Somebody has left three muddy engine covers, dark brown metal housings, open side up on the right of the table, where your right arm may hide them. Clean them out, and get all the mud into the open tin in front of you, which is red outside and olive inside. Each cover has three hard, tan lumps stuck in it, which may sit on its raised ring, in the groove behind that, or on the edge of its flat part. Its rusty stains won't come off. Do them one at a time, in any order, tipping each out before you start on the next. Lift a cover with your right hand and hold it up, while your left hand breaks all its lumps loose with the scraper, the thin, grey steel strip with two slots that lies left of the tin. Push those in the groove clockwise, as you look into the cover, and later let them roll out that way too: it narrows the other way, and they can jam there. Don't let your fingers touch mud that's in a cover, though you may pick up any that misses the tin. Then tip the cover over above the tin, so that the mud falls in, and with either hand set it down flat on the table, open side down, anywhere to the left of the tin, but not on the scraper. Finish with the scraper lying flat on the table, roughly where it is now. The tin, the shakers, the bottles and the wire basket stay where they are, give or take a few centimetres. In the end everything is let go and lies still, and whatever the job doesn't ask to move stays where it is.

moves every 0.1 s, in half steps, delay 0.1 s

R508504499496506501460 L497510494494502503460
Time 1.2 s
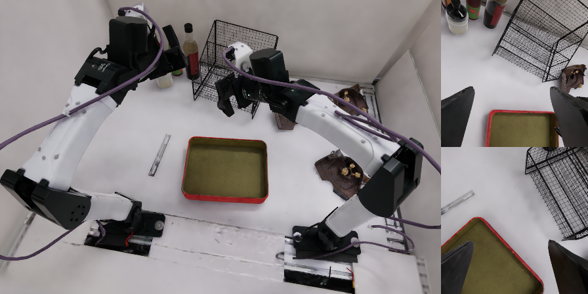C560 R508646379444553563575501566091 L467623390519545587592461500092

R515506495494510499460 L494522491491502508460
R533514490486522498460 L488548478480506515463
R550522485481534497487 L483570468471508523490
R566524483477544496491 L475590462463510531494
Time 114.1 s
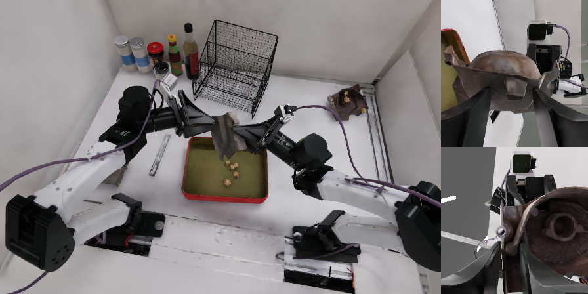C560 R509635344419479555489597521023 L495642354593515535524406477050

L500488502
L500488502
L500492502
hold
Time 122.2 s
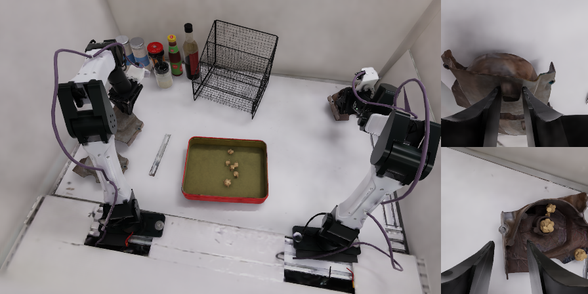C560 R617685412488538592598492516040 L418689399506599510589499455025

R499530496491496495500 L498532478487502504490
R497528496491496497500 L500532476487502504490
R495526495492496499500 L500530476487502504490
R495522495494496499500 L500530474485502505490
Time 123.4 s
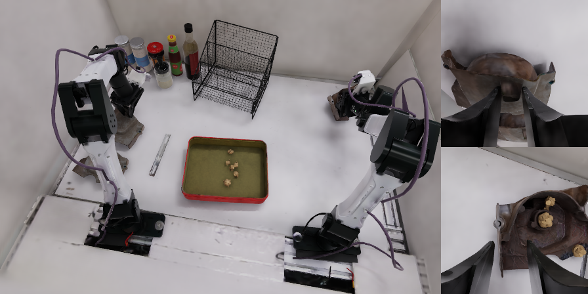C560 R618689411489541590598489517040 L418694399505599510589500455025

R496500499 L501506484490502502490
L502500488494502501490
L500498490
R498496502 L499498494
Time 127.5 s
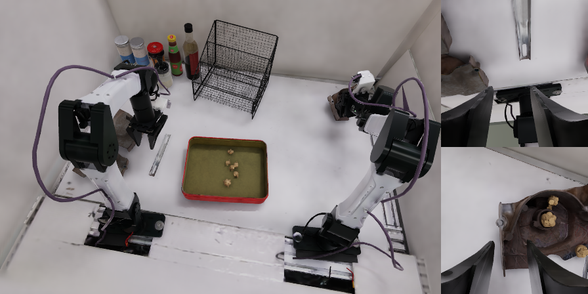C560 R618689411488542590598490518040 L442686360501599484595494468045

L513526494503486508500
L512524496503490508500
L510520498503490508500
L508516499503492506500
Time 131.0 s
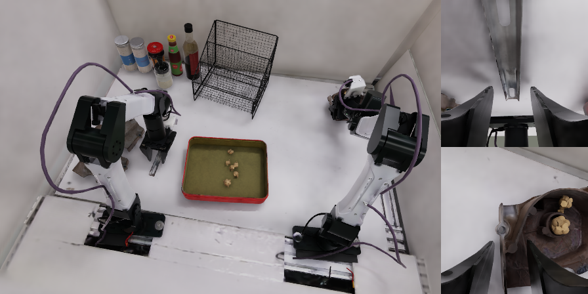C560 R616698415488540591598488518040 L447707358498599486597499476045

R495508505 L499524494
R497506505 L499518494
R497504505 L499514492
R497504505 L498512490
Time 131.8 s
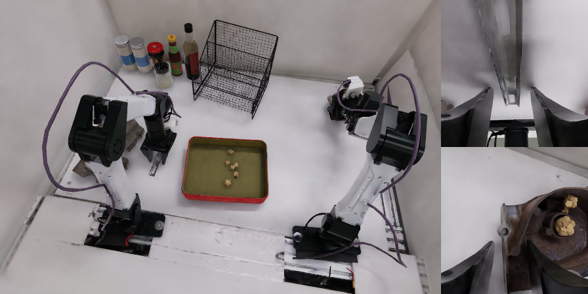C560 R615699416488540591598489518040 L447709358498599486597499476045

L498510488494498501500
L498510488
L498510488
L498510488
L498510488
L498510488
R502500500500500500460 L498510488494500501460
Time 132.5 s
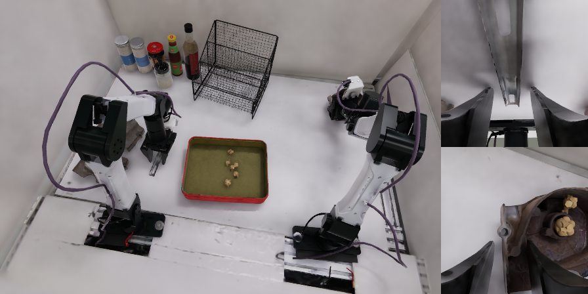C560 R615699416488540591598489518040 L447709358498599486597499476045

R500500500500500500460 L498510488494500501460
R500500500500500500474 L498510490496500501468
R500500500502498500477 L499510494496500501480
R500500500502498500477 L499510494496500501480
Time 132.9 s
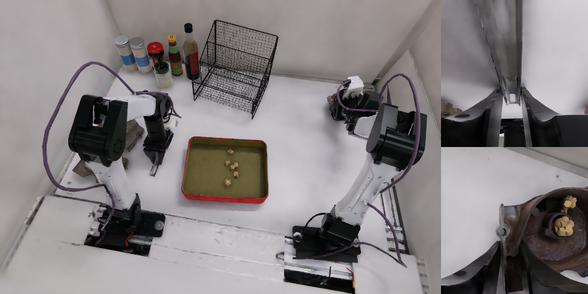C560 R615699416488540591598489518024 L447709357498599485597499476021

R500500500500498500477 L499510494496500501480
L499510494
L499510494
L499510494
L499510494
L499510494
L499510494
L499510494
L499510494
L499510494
L499510494
L499510494
L499510494
L499510494
R498490498 L499500494
R500480500 L499492494
R495452495500492498490 L499470494504504501490
R492424489497486496490 L500448498511510502490
R470396468497472492490 L500422500523520502490
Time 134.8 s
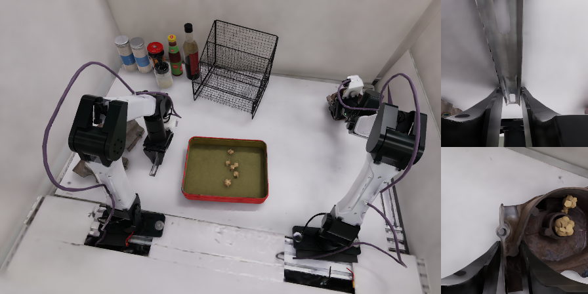C560 R615699416486542590598491520024 L447709357497599485597499476021

R453372451498462490490 L498396502535528502490
R448366444506460485490 L497392507541530501490
R448370444509460482490 L494402503537528502490
R448390442509462482490 L492418501531526503490
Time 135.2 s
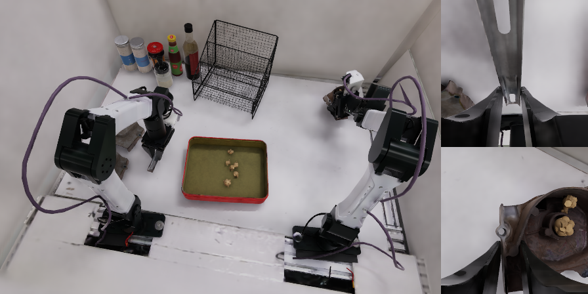C560 R607689408471548583593494536024 L448698358497600501594503466021

R460422454508470487490 L491442497521520503490
R456432453508470487490 L497444494522522500490
R453432449508468487490 L505440493526522500490
R443424439508466487490 L511432492532524499490
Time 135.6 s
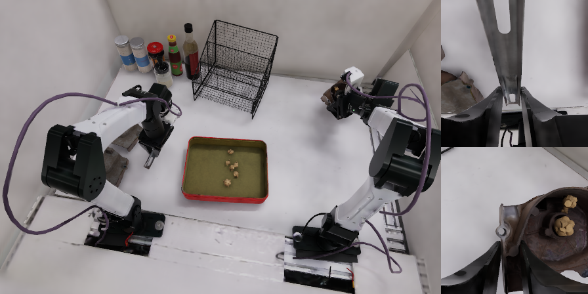C560 R601681401461551577587492549024 L448691356497599511591507459021

R453426451512470488490 L510438496528520497490
R445428448512468488490 L513442492528518497490
R438436446510466488490 L518448487528518497490
R432438434508462488490 L527446481532522495490
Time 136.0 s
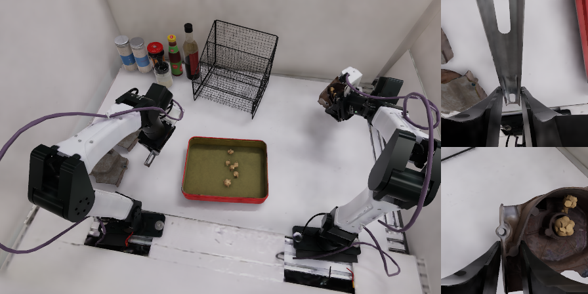C560 R595675393454553571580490560024 L451685355500597522587511451021

R442440447511468490490 L522448486529516493490
R442440445511466492490 L521446490531514491490
R440442443511466492490 L523446492531512491490
R432442432511462492490 L530446487533514490490
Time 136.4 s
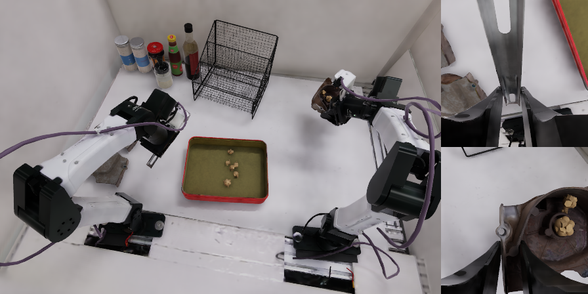C560 R588671385446555563570489570024 L455680351505594533581515443021

R440446443511468494490 L525450492529510489490
R437446440511466494490 L525446494530508487490
R437452438511464494490 L525446494530508485490
R429456429509462494490 L535442488534510482490
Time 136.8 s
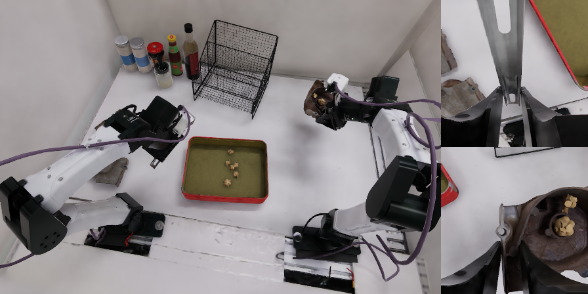C560 R580667376439557555559487579024 L459676348512590541577518438021

R439458439510466496490 L527446493530508483490
R438460435510466496490 L528444497531506481490
R436464434510466496490 L530442499531504479490
R429466425508462497490 L539438493533508476490
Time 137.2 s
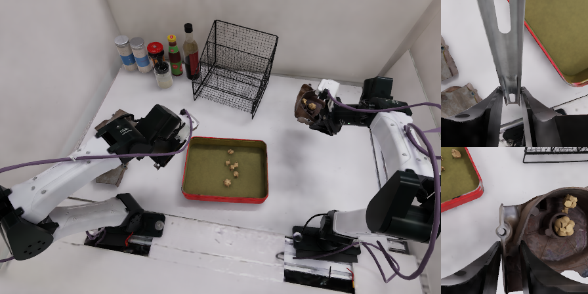C560 R572664368433559545547486587024 L463672344519586548572521434021

R440468435508468499490 L534440498530506475490
R442476433506468499490 L533438501530504473490
R442482431506468499490 L535436500530502471490
R432484420506464499490 L542432495531506468490
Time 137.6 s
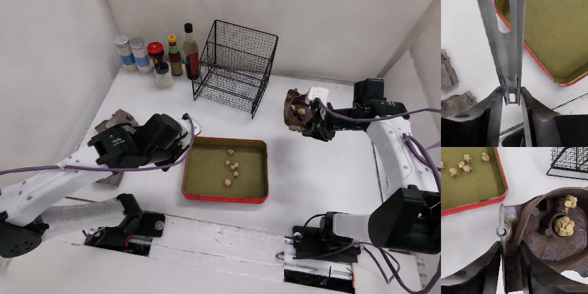C560 R563662359428560535533484593024 L467668341528579554569522431021

R444486430506470499490 L536436500528504471490
R447496428502472500490 L535434500527502467490
R447510426498472498490 L535432500527502465490
R439518415497466496490 L541428493526504463490
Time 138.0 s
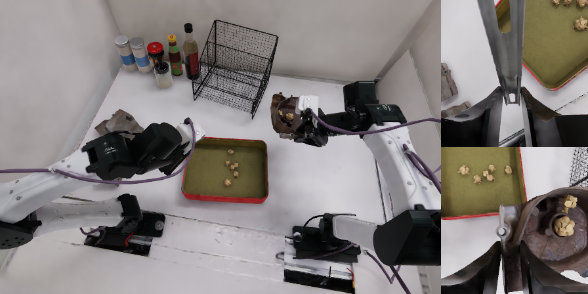C560 R554658351424560526518480596024 L472663337538572558565523428022

R451520425495472497490 L534432498523502466490
R457524426495474495490 L536430500522500464490
R457530428497476492490 L536426498522500460490
R450536419497472492490 L543420491523504456490
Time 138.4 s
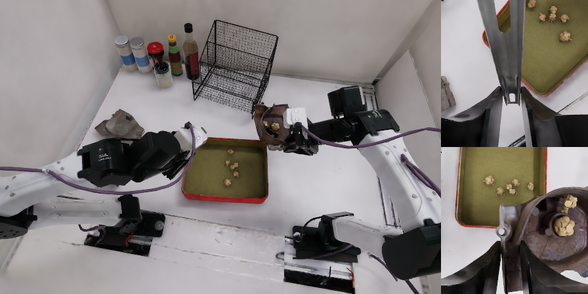C560 R545658342421560513501480598024 L477659335547564560563523426022

R460532434497478494490 L534426496518502461490
R462530444499482494490 L534426498517500459490
R461532450501482494490 L536424496515500459490
R452538441503476493490 L543420489517504455490
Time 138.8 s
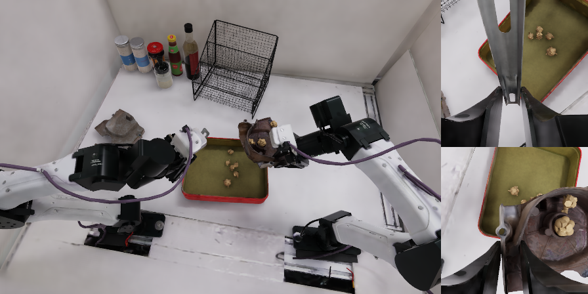C560 R537661331422562500486482597024 L481654332558554561561521423022

R461532450501480496490 L535426492511502460490
R462532454504482497490 L539428493511502456490
R458532454504482497490 L545428490510502452490
R453536451506480497490 L550430483509506448490
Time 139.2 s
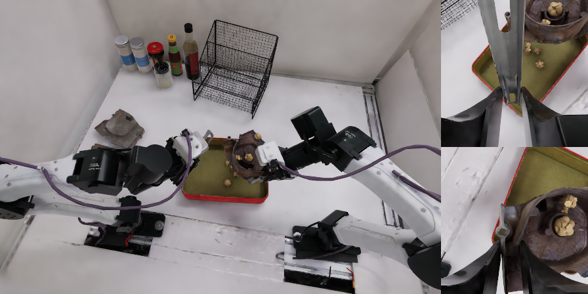C560 R530664321424564488471484594024 L487650328566545559559518421022

R457532452504482497490 L563432479506508442490
R467528471504490499490 L569430478506508438490
R480524491 L558432486503506447490
R488520502 L557430486502504449490
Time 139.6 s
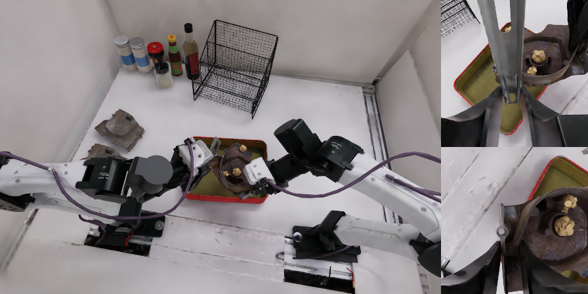C560 R524667313427565478459484590024 L495650324576534555555511417022

R497518507 L551430491498500454490
R499518506 L551442489497502458490
R501518504 L541446491498500464490
R501518504 L534446494496500466490
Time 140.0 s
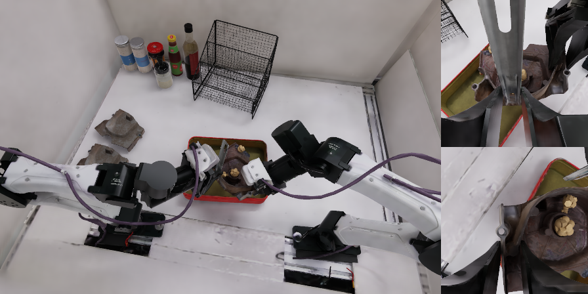C560 R523667313427565479460483590024 L502650322581526553554505416022

R500514502 L528444495495498468490
R500506502 L526446498493498471490
R496498501 L524444498493498469490
R496492499503496504490 L526442496493498469490
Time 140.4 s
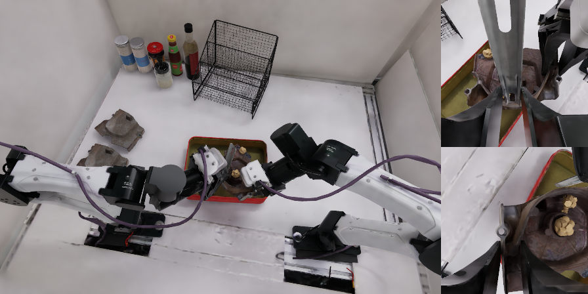C560 R523670314428567481461485591024 L506652321581526553554504416022

R494490499503496506490 L522440496492498467490
R491488497503494506490 L524440496492498467490
R491488495501494508490 L525438494492500467490
R491486495501494508490 L523438494492500467490
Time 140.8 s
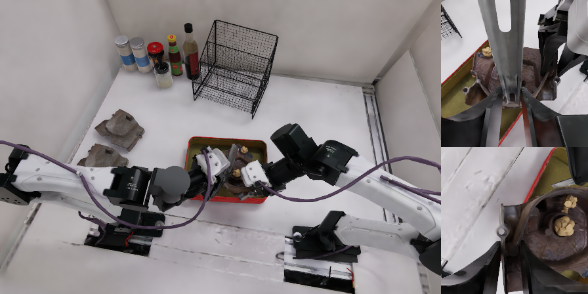C560 R524671314429568482462484591024 L507653321580526554555504417022

R489486496501494508490 L521434492492502465490
R489488496501494508490 L519430493492502465490
R489488496501494508490 L519432493492502465490
R491488495501494508490 L521434492492502467490
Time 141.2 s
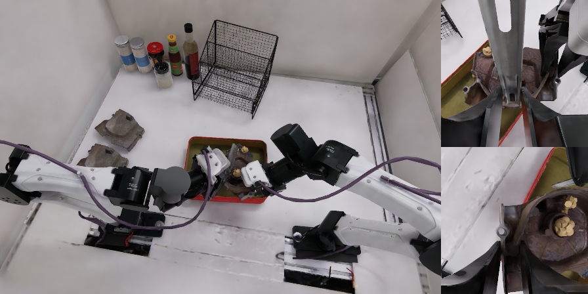C560 R524671314429568482462484591024 L507653321580526554555504417022

R491488495501494508490 L521432492492502465490
R491488495501494506490 L521434492492502467490
R491490495501494506490 L519438493493502469490
R491494497 L517444495496502474490
R494494501 L516448497496502476490
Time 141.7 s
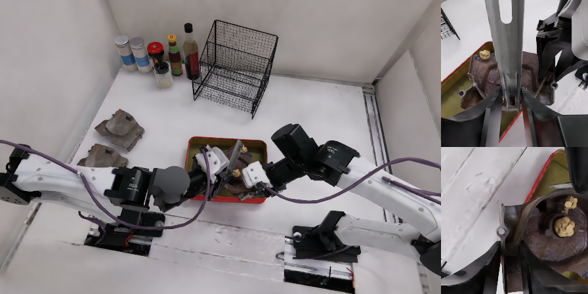C560 R523670314428566481460483590024 L508651321581524554556500417022

R496496503 L512452498497502480490
R505504507499506494490 L504468499500500490490
R519516515498514486490 L498482502
R523520514497514482490 L495498505
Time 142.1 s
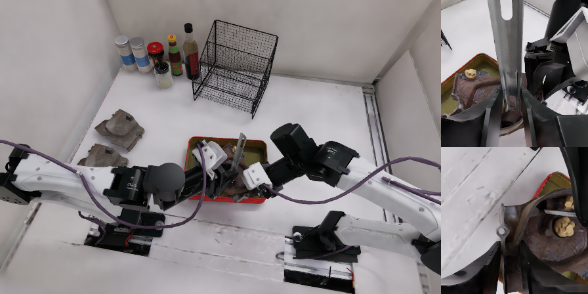C560 R520667312424560476456478587024 L511645320584516552554491416022

R521520515497514482490 L495506505503500506490
R520518511497512484490 L492510503503500506490
R518514511500512486490 L494510503503500506490
R513510508500510490490 L494510503503500506490
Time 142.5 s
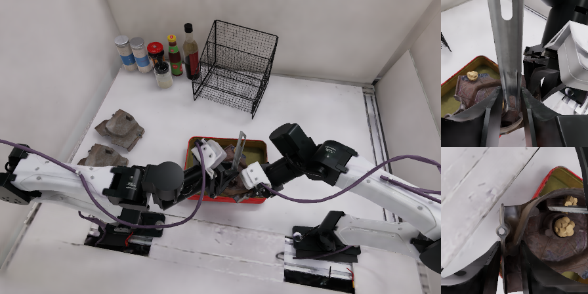C560 R521668312426563477457481588024 L511644320584515552554490416022

R509504505501506496490 L494510503503500506490
R503500504 L494510503503500506490
L496510503
L498508500
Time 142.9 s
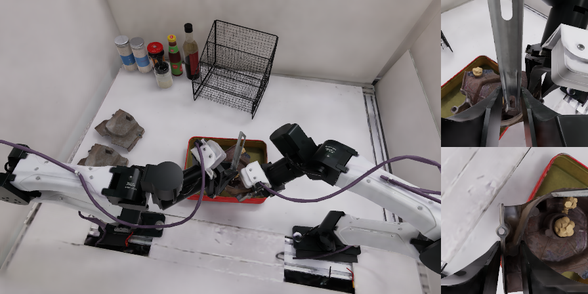C560 R523670313428566480460483590024 L511644320584515552554492416022

R498496498 L500508500
R498496498 L500508498
L500508500
L500506500
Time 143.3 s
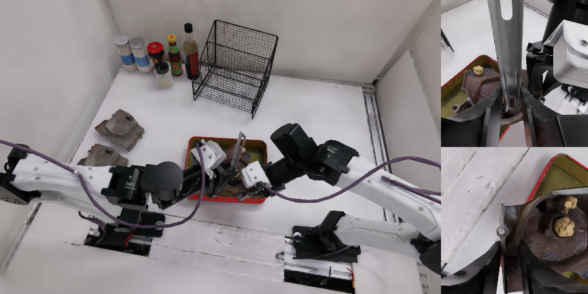C560 R523669313427566480460483590024 L510644320584515552554493416022

L500506500
L500506500
L502506498
L500506500
L500504500
hold
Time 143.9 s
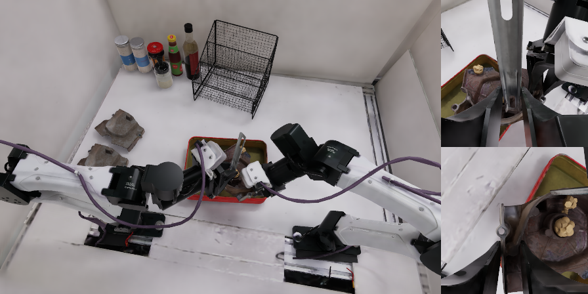C560 R523669313427566480460483590024 L510644320584516552554493416022

hold
hold
hold
hold
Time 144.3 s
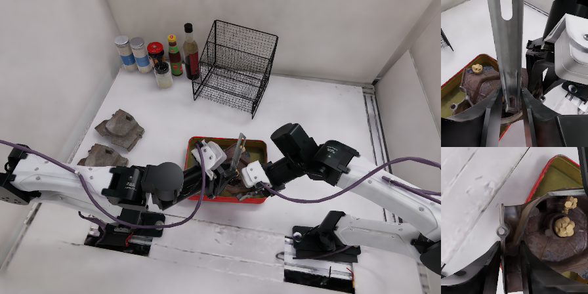C560 R522669313427565481460482590024 L510645320584516552554493416022

hold
R500502498 L498500500503500493490
R500502498 L496500503508500487490
R500502498 L493500505516500473490
R502504498 L491488508524500460490
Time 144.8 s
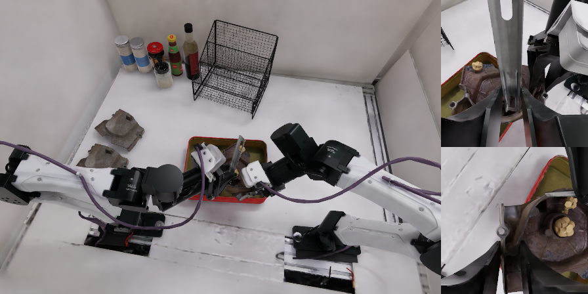C560 R522669313427565481460482590024 L510648320584515552553495416022

R502504498 L493472507521500458490
L495468507518500464490
L501466504512500478490
L500464502507500483490
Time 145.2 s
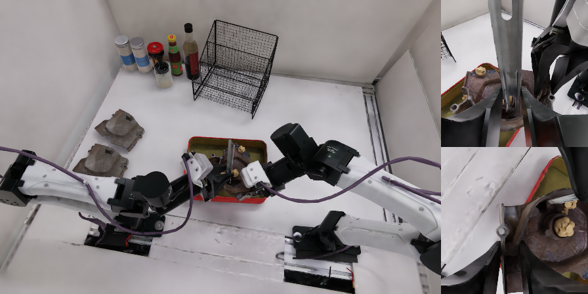C560 R522669313427565480460482590024 L508649321585499552552495415022

L502468500504500487490
R502504500 L502478500502500489490
R502504500 L502482500501500492490
R502504500 L502486500
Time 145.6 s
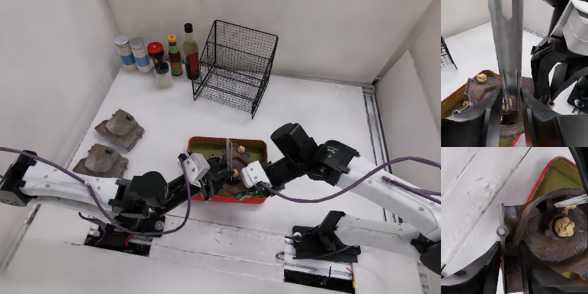C560 R522669313427565480460482590024 L508647321585493552552494415022

R502504500 L502502500
R502504500 L502512500
R502504500 L502526500
R502504500 L502536500
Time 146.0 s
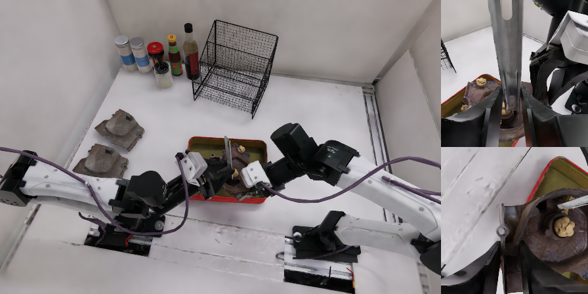C560 R522669313427565480460482590024 L508645321585490553552492415022

L500534500
L500530500
L502516498
L498514500
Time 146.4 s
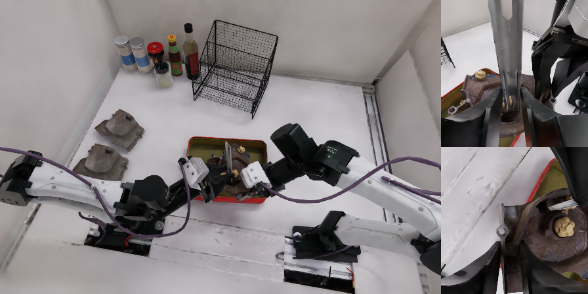C560 R522669313427565480459482590024 L508651321585492552552494415022

L496510501502500500490
L492516501
L492514503
L492510503
